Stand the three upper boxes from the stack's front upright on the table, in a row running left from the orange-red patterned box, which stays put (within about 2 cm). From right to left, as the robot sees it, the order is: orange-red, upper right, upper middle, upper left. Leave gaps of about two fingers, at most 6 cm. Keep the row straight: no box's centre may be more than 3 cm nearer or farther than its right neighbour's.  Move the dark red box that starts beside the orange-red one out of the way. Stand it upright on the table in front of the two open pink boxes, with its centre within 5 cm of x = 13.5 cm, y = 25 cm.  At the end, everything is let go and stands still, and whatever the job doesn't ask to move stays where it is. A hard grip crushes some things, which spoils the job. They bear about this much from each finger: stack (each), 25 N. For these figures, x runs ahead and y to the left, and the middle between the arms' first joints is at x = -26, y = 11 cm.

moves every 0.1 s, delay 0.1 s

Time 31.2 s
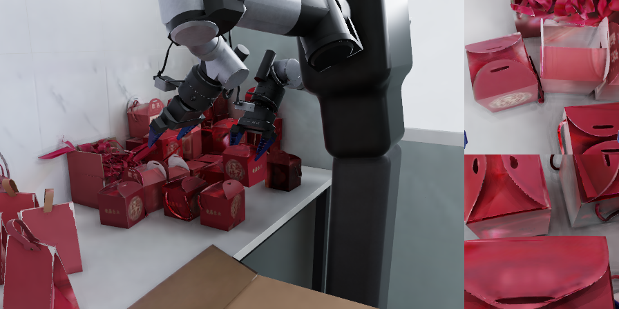C515 R506584553459578453424499565087e589536616 L455564526444571542559499580102e482483439

R504531490499490498500
R502531494499493499500e500510489
R501533496500495500500e502511488
R502528497
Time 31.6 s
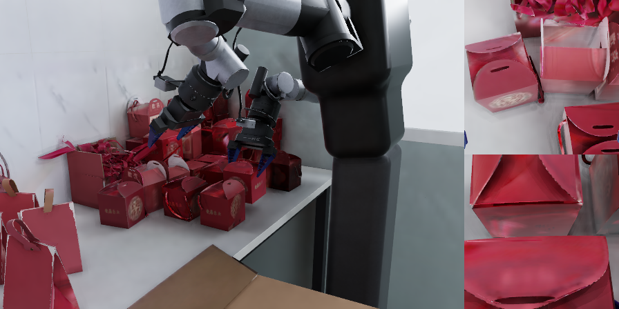C515 R507598549466578447415499553087e589539613 L455564526444571542559499580102e482483439

R501520499
R500510499499500500514
R501504499500500499509
hold
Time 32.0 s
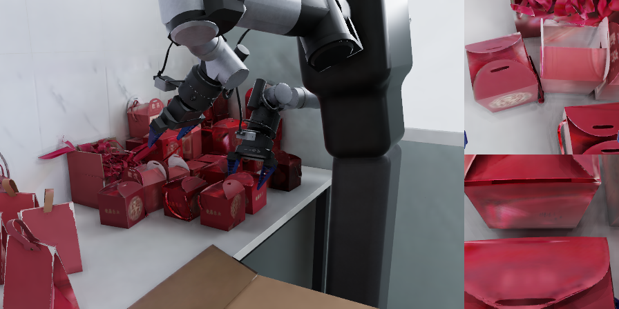C515 R508603549467578447415500553094e590541611 L455564526444571542559499580102e482483439

R500500499
R500490500
R500480501499500501500
R500467504
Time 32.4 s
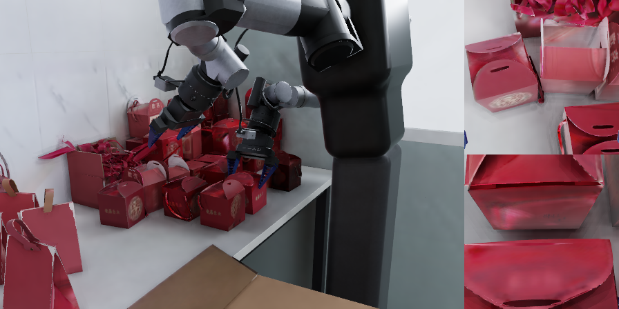C515 R508600549467578446415500553096e589540613 L455564526444571542559499580102e482483439

R502461506499500501500
R501462505498499502506
R502467506498499502506
R501481504
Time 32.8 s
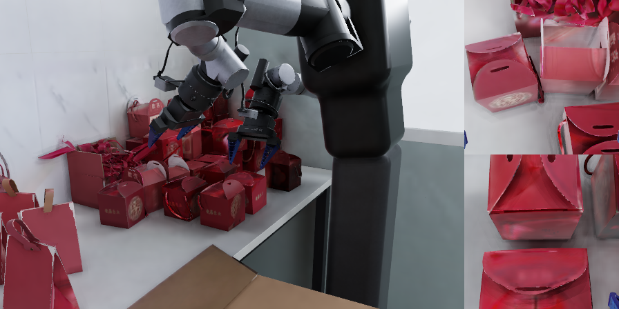C515 R509585551466576444415501552101e590536616 L455564526444571542559499580102e482483439

R499494502e501502499
Re501504497
hold
hold
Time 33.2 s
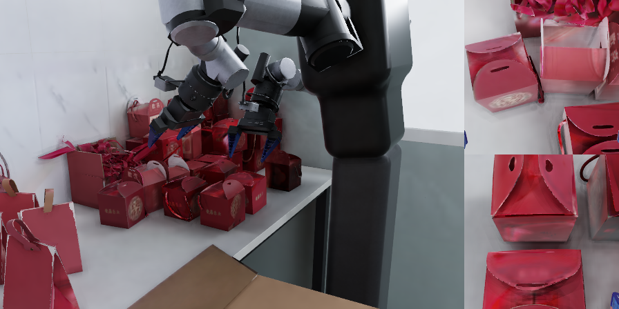C515 R509583551466575444415500552102e591536617 L455564526444571542559499580102e482483439

hold
R497500506500507500500
R494500512500514501500
R494500515499517501500
R494501518499518501500
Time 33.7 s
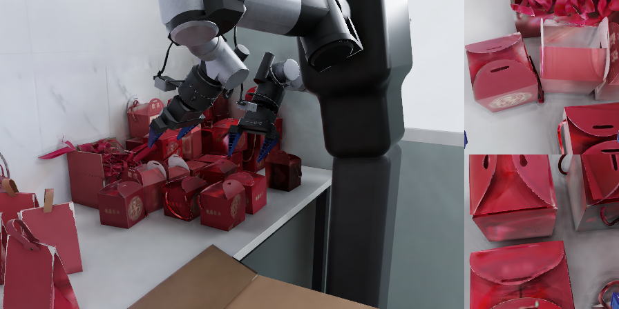C515 R507584556456575451425500566102e595537616 L455564526444571542559499580102e482483439

R493502520499519501500
R494502521499519501500
R495503521499518501500
R495503521499518501500
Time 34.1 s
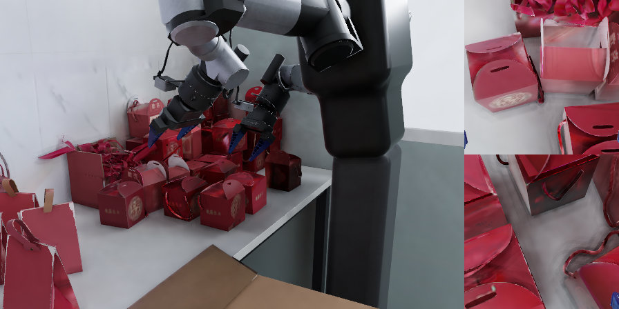C515 R504585564444574463444499583102e601540614 L455564526444571542559499580102e482483439

R495504523499519501500
R496504524499519501500
R498503525499519501500
R498502526499519501500
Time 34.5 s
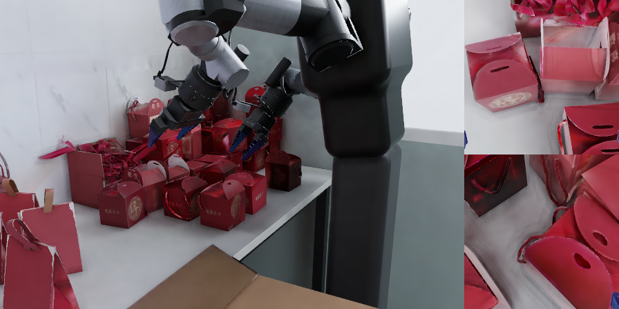C515 R502586575435573480470499595102e606543609 L455564526444571542559499580102e482483439

R499501527499519501500
R499500528500518501500e507511481
R500497529500518501500e505511481
R501494530499519502500
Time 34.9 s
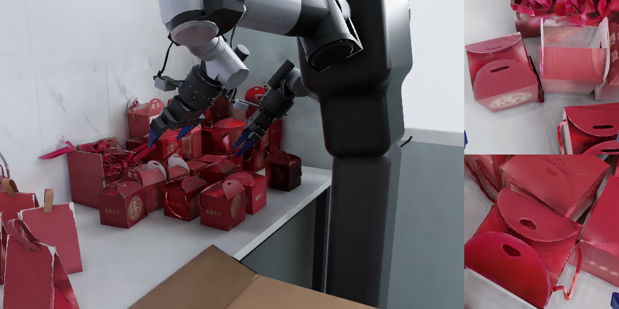C515 R501586587430572499498499600102e609547602 L455564526444571542559499580102e482483439

R501491531500519502500
R502489531500519501500
R503485531500519501500
R503482532500518502500
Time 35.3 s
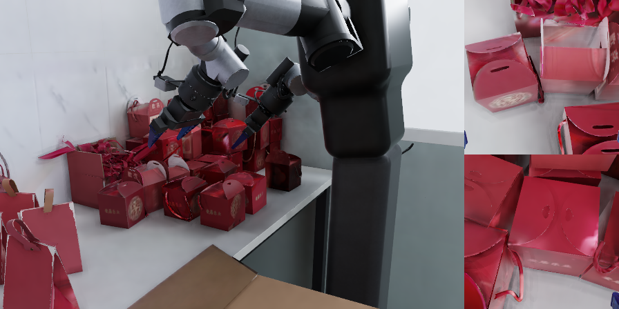C515 R503582603433571522530499595102e608551596 L455564526444571542559499580102e482483439

R500487519500511502500
R501485522501512501500
R504479531501517501500
R503474536501518503500
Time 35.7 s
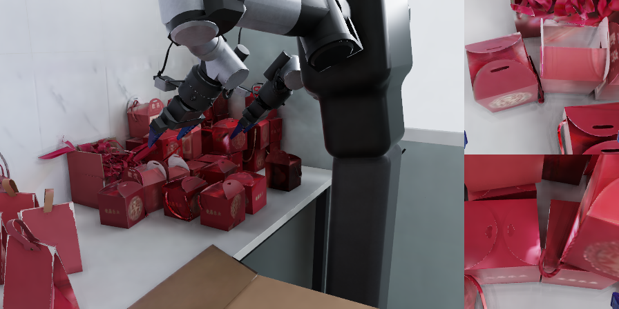C515 R504575614438569537550499586102e603552595 L455564526444571542559499580102e482483439

R503474536501518502500
R503475534501518502500
R502477531501516502500
R502488517500508501500
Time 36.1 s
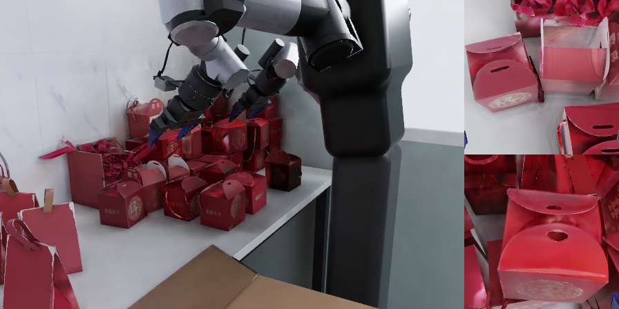C515 R506565628448567553571499571102e595551596 L455564526444571542559499580102e482483439

R500496505
hold
hold
hold
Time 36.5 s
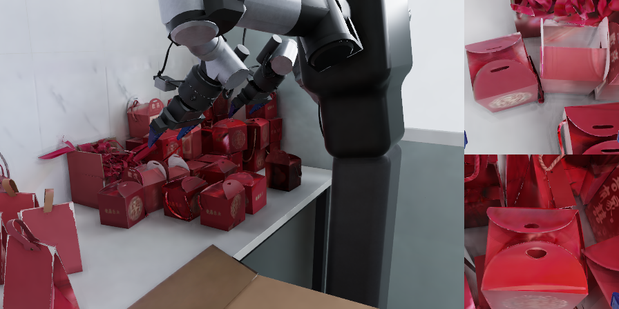C515 R506564630448567553572500570102e589549598 L455564526444571542559499580102e482483439

R493502506495500495500
R487504513489500489500
R483502518488500488500
R483503519487500488500
R483506518487500487500e471461536
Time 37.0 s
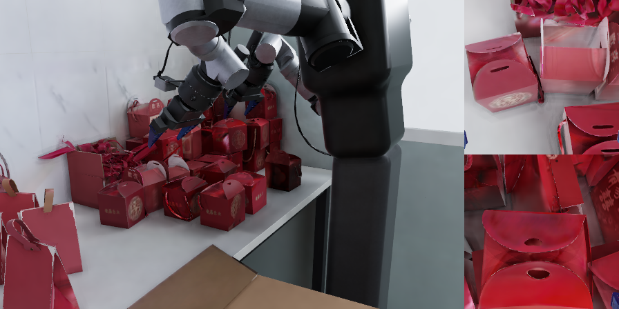C515 R500567634460584538570501571102e578542604 L455564526444571542559499580102e482483439

R486505521489500487500
R490514512494500493500
R494520509
R497520503e505498505
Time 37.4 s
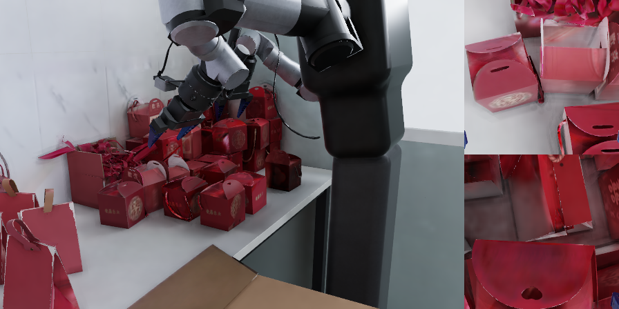C515 R495572641470590530571500571102e570533612 L455564526444571542559499580102e482483439

R498516502e505496507
R498514504
R497515502
R497514501
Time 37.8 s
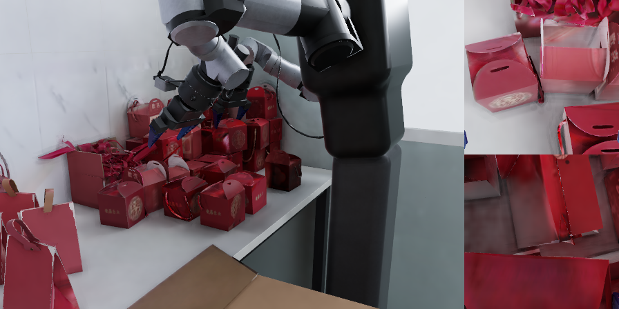C515 R494578642470590530571500571102e572533613 L455564526444571542559499580102e482483439

R497513500
R499508500500500499492e502496505
R501503500500500499492e503494508
R500499502501500500485
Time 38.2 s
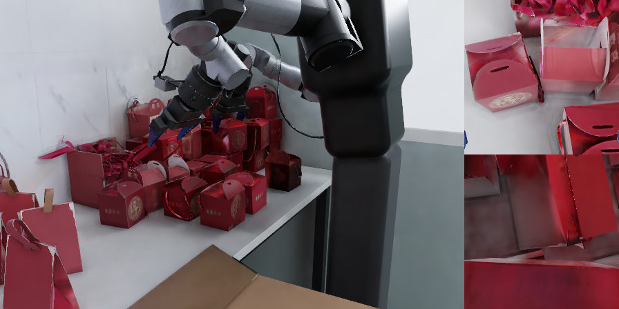C515 R493581641470591530571500571097e572533613 L455564526444571542559499580102e482483439

R499500500500499500485
R499500500500499500491
R500499501500500500493
R499495500500500500493
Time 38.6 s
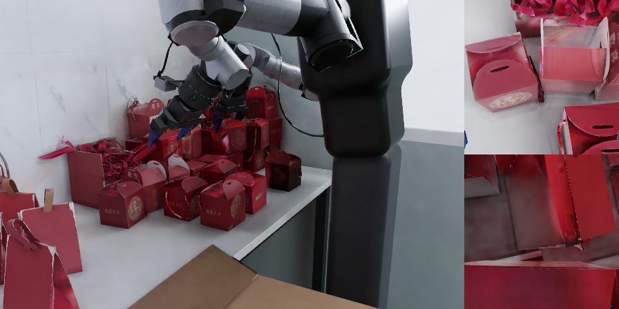C515 R493582642470591530570500571087e572532614 L455564526444571542559499580102e482483439

R499491499500500500494e501491508
R499483496500500500504e500488510
R499477495
R498485495
